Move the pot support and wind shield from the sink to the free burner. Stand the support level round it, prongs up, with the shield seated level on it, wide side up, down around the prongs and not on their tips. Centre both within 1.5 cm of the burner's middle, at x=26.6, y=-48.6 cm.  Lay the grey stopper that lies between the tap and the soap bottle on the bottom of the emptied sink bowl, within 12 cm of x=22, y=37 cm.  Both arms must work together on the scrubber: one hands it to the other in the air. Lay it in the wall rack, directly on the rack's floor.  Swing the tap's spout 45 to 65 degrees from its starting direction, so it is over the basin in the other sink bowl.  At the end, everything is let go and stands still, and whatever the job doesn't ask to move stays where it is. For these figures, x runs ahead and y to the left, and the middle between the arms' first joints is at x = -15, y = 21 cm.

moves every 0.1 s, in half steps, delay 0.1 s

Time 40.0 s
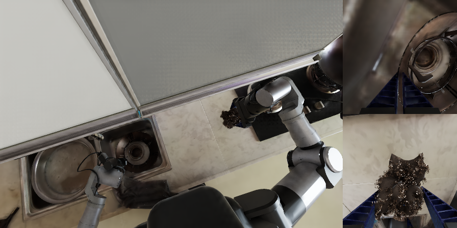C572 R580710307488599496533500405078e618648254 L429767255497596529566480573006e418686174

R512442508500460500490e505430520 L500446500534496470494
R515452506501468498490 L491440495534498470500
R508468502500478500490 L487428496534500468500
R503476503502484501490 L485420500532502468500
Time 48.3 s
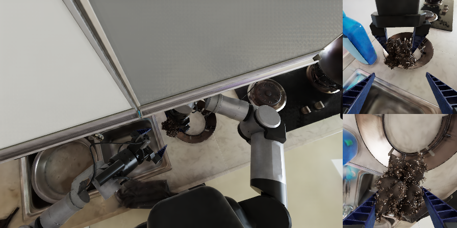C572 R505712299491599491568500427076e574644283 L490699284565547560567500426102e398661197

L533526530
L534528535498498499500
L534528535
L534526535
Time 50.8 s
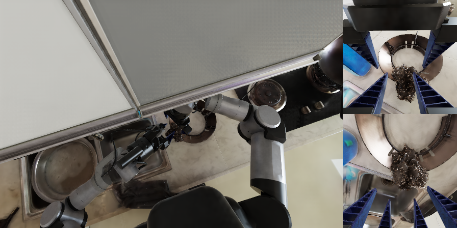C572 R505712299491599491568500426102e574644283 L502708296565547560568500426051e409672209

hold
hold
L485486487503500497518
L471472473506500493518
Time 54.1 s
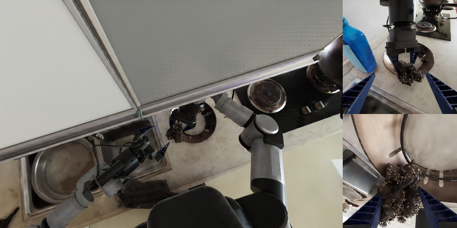C572 R508728297466589471591525468066e579657278 L491698286569535563568500426103e398663193

R496476499
R496476499
R498484501
R498492501
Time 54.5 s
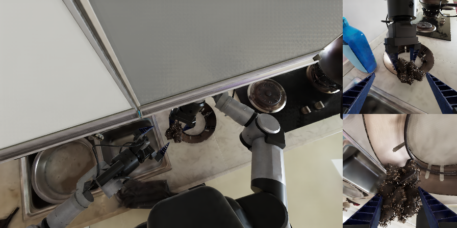C572 R507724297465589471591525468066e579655278 L491698286569535563568500426103e398663193

hold
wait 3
R498488499
R499480498
R497474497
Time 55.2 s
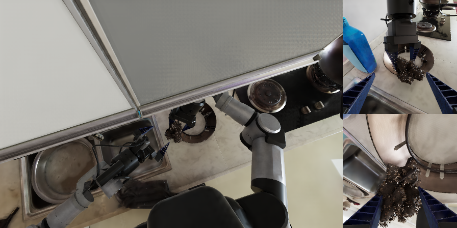C572 R507722297465589471591525468066e579654279 L491698286569535563568500426103e398663193

R497474497
R497474497
R497476497
R499486498
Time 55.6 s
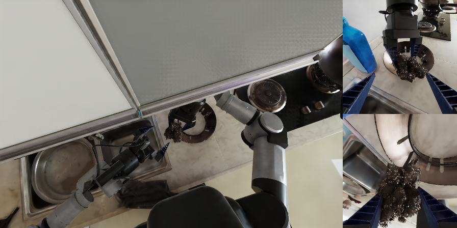C572 R507717296465589471591525468066e580653279 L491698286569535563568500426103e398663193

R500494500
hold
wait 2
R499494502501506496490
R499486502501512490490 L501500502499500504500
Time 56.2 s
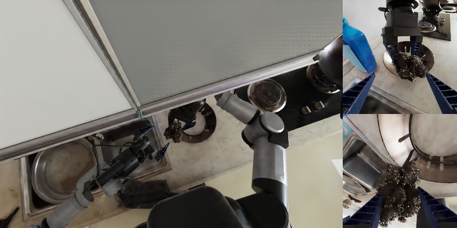C572 R507716296466590472591524466065e580651279 L491698286569535563568500426103e398663194

R499482504503520484490 L501500502500502506500
R503480505504526478490 L505494506
R504484507503528474490 L503498503500502506500
R504488509504530472490 L501500502498502508500
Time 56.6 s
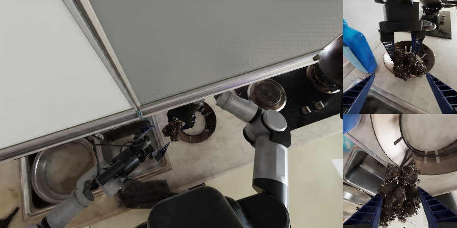C572 R507712298475595479585511449065e579647281 L491698286568538563567503426103e398663195

R501490511504532472490 L503498503500502506500
R502490509504532472490 L503500503500502506500
R502492509503530474490 L503500503498502506500
R504494509505526476490 L503498503
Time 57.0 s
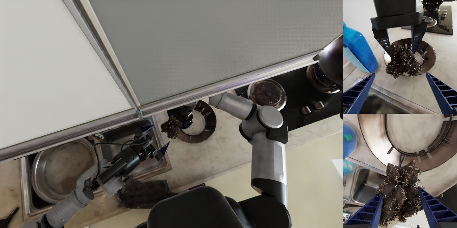C572 R508709300490599486571497429065e574643283 L492698287567541562566506425103e398662197

R502496507503520482490 L504500501499502504500
R501498504501514488490e484472506
R503500503500506494490e493478504
R505500506
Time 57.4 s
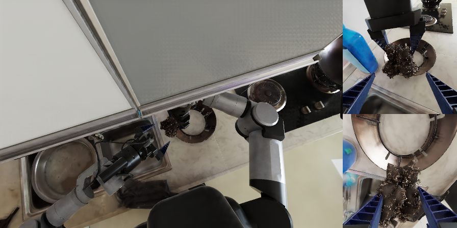C572 R508708301498599488562492422065e570639284 L492698287567541561565507424103e398662198

R504502501
R502502501
hold
L515506513
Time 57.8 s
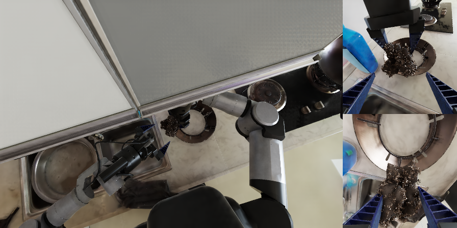C572 R508708301498599488562491422065e570639284 L492698287567542561565507424103e399663200

L528510525
L532514534
L533518537
L532522534
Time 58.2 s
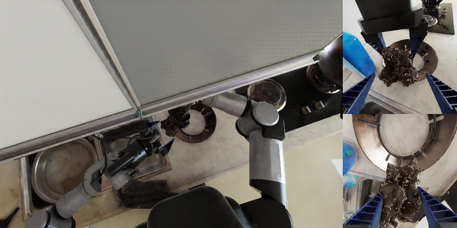C572 R508708301498599488562491422065e570639284 L499700293568542561565506424103e404667205

L530522532
L527520529
L524518526
L510512515501500502460
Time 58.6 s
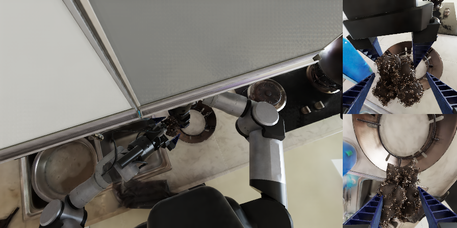C572 R508708301498599488562491422065e570639284 L506704299568542561565506424103e410671210

L500506506501500502460
L497502503499500502460
L500500500500500500469
L500500500500500500474
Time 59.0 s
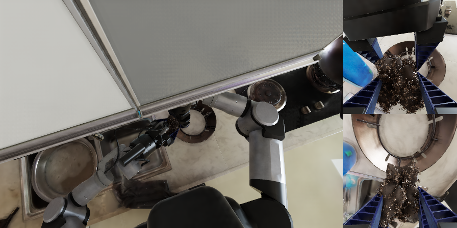C572 R508708301499599487562491422065e570639284 L506705300567542561565507424067e411672212

L498500499500500500474
L500500500500500500474
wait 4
R498500499500500500540
R498500499500500500540
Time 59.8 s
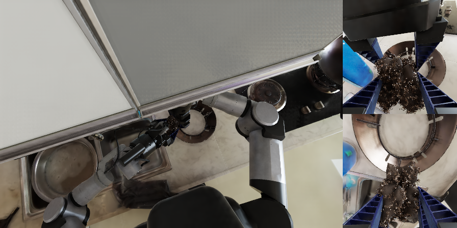C572 R508708301499599488562491422073e569639284 L506705299567542561565507424067e411672212

R500500500500500500530
R500500500500500500510
hold
hold
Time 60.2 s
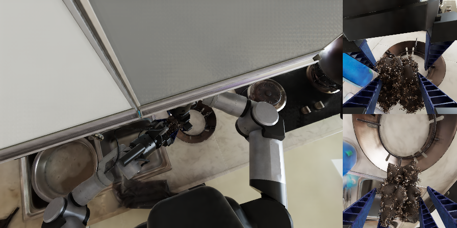C572 R508708301499599488562491422102e570638284 L506705299567542561565507424067e411672212

hold
R512490510
R523478521
R536466534 L483496487
R539460537 L469490472
R533468530e515464500 L444474463502496499490
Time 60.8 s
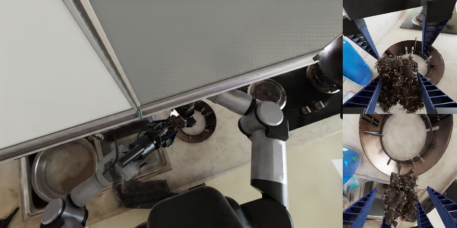C572 R514703307499599488563491423102e572635284 L503704297567543561565507424067e408670208

R523476521e510466501 L429458458504494495490
R515490513 L420432487508484486490
R505498506 L420412518512474481490
L423404534516470480490
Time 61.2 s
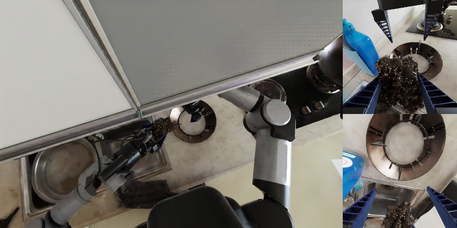C572 R517700310498599488562491422102e573631284 L487691294563533570574504432067e400666196

L424402538517470478490
R499508496504504493491e496482501 L424400538515470477490
R496516493510508486491e489480501 L424400540517470478490
R493528490517512478474 L424402538517470478490
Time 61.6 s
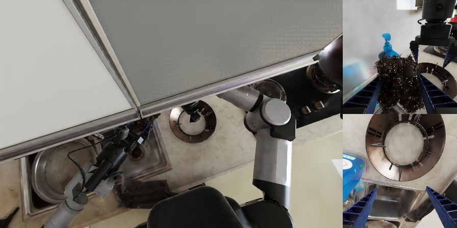C572 R517701309503600491558491419095e571630285 L471670302549515586587497450067e401669189

R488538484519516470479 L422404538515470477490
R483544478522518467466 L422402538515470477490
R487544480525520466475 L422402538517468478490e545548526
R489540480522518467469 L416406530516468480490e542540529
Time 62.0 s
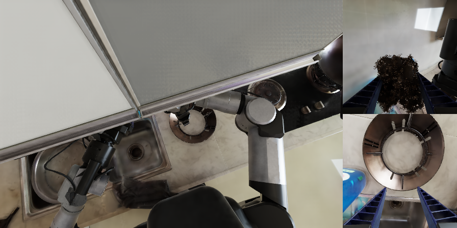C572 R514710306525597506542494410052e560630285 L455651310530498596594486470066e407677189

R490536485519516470480e415502490 L410410522514470481490
R494526492514512479483e434494489 L397428503508470488490
R497516497510508486491 L387444486504472493490
R500508500504506493500 L384470464500476500490
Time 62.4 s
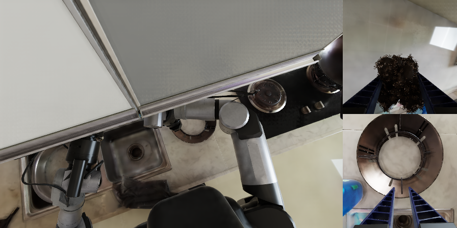C572 R512716304541590513533498406026e547631283 L434636312508490599597477490066e410679190

L386492450494480505490
L386510440491484508490
Re494480498 L390516434490486512490
Re492476498 L389520432488484511490
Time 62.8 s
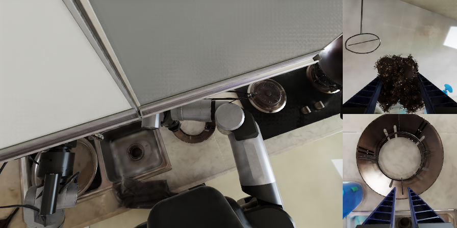C572 R512716303542590512532497405025e545631283 L411637300497496600598481502066e404672175

R503498505 L391520432488484511490
L388522434488486511490
L386522435486486511490
L383526436483484509490
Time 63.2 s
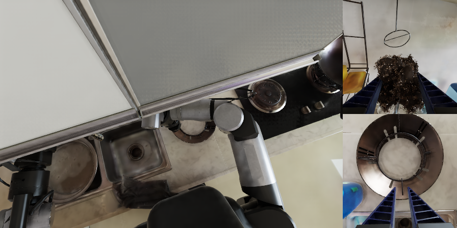C572 R512716304543590512532498405025e544629282 L389641286487504599599489513066e402659156

L385526437481484509490
Re494482498 L391532445471486506490
Re492482498 L398538451462488503490
L425532465461490499490
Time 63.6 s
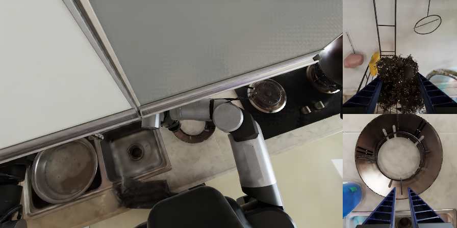C572 R512716304542590512532498405025e544627282 L371647276479520596598496522066e401645147

L448526478466492496490
L471514492475496499490
L477510493484498499490
L488504497492500500490
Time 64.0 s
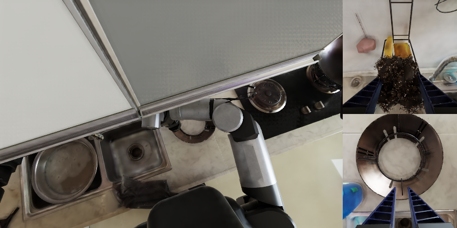C572 R512716304542590512532498405025e544627282 L361652272476542588596500526066e398634149

L494500498
hold
hold
hold
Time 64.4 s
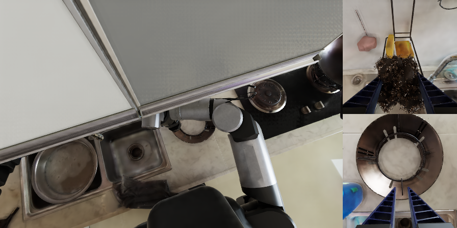C572 R512716304542590512532498405025e544627282 L360652271476543587596500527066e397632151

R502518501498496499500 L496510520502498499490
R504536499496494501500 L493524540503498497490
R510546501496496501500 L494540534
R513548504496496499500 L494546521
R514542502 L496548507
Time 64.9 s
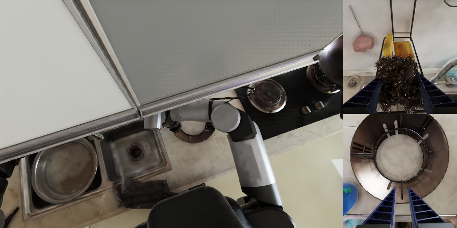C572 R513724304541590512537495407025e544630282 L359659278476542588596498527066e395631153

R514532502 L498544501
R513528504 L498526499501498498517
R513528504 L500508500501500498517
R510516503 L501498502502500501513
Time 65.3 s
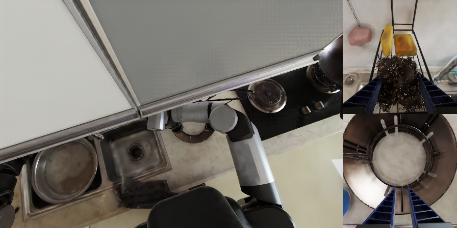C572 R516730304542590512537495407025e544634282 L359665278476542587596498527080e395632154

R503504503
R501500502500500500475
R501500502500500500475
R501500502500502500489
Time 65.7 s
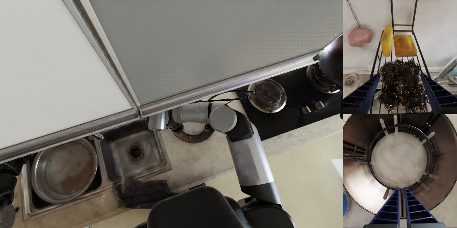C572 R516731304542590512537495407004e545635282 L359665278475542587596498528082e395632154

hold
hold
hold
L503480490
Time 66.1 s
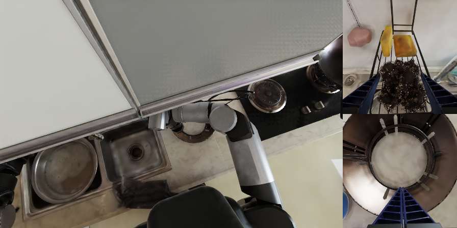C572 R516731305542590511536495407004e545634282 L359665278476542588596497528082e395632153

L505460483
R501482498 L511440464
R501464498 L516432444
R499444502505498504497 L521446427
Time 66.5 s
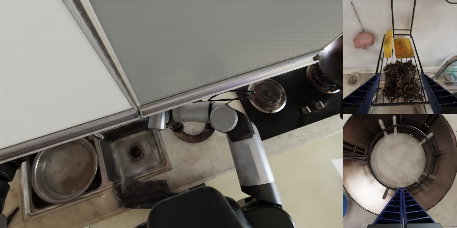C572 R517728304542590511536494407004e546632283 L361654271476542587596497528082e398635148

R498434501507498504497 L526462418
R498444499507498504497 L521478435
R498458499505498504497 L514482458e523506471
R501476498 L508494479e511496484
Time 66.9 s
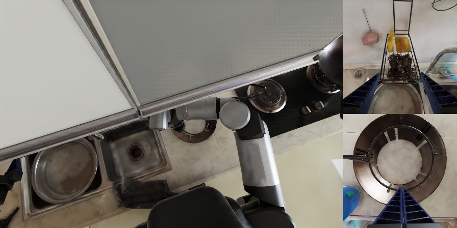C572 R517717304539591515536499407004e549626284 L366648258476541588596497528082e404640140

R498490499 L502500492
hold
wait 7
R521498506500498500497 L519504506495508503500
R540498512500496500497 L539510509492514506500
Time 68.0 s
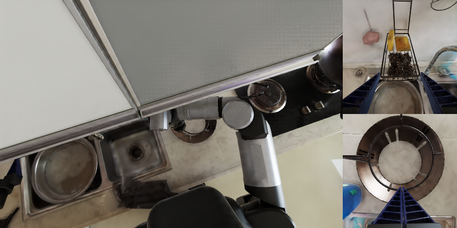C572 R518716304539591516537500407004e553623284 L367649257477542588597499526082e405639139

R570498523500492500497 L570518518488522511500
R593500525501488498497 L591524523483530514500
R612498529501486498497 L611532526481536513500
R619498529499484498497 L617536528483538514500
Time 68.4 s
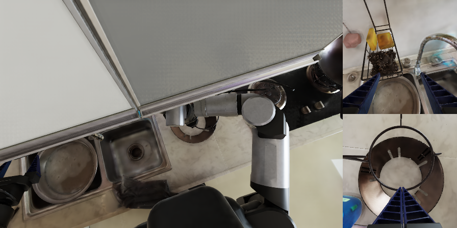C572 R535714311538591520545501411004e569621283 L385653261490550586599509506082e403637140

R624500530499486498497e610498480 L619546527491538508491
R621504529498486499497e606504473 L616552524502536501491
R619506529500486500497 L605562518514532487482
R616504532500486500497 L595568516523528480486
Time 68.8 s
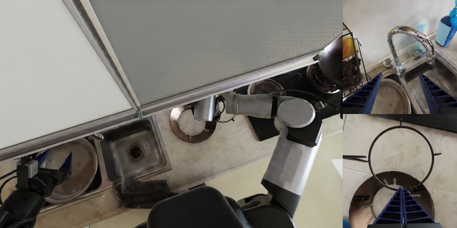C572 R561714318536590525555501417004e590619278 L409663266513548587597511479068e403640142

R621506529499486498497 L576564510524520476483
R622506532501486498497 L564554508521516477489
R622506532500486500497 L541538508515510484490
R625504535500488500497 L527524506510506486495
